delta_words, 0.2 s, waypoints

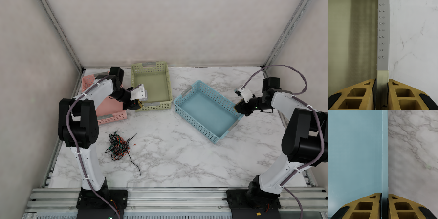R 342 759 497, -45 80 40, 71 5 70, 6. L -133 757 512, 56 82 11, 10 7 -99, 10. Camera 834, -1 84 54, 100 2 0

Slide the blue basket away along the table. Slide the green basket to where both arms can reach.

R left 17 down 2 near 50 tipnear 2 ccw 11 tipright 1 close 6 L right 10 away 11 cw 1 close 10
